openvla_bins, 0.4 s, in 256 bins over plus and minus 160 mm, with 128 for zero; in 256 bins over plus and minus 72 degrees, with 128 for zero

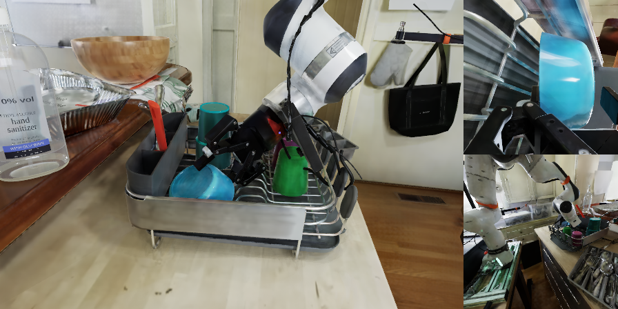R -41 42 559, -74 66 -13, -46 -64 -62, 65. Camera 405, 4 -90 -44

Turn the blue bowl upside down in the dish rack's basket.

134 130 132 136 134 116 238
